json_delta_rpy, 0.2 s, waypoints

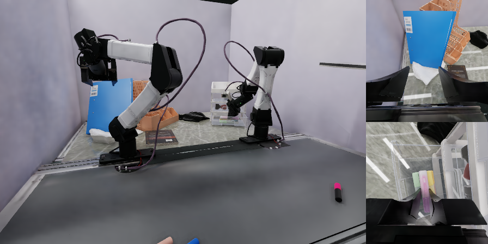R 323 -331 59, 62 47 -63, 74 -60 29, 24. L 229 390 281, 95 -7 -30, -7 -100 0, 86. Camera -677 316 307, 92 -31 -24, -32 -95 0

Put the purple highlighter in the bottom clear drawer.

{"right": {"position": {"x": -3.3, "y": 2.0, "z": 0.1}, "rotation": {"roll": 0.5, "pitch": 0.0, "yaw": -0.1}, "grip": 0.00}, "left": {"position": {"x": 0.0, "y": 0.0, "z": -0.2}, "grip": 1.00}}
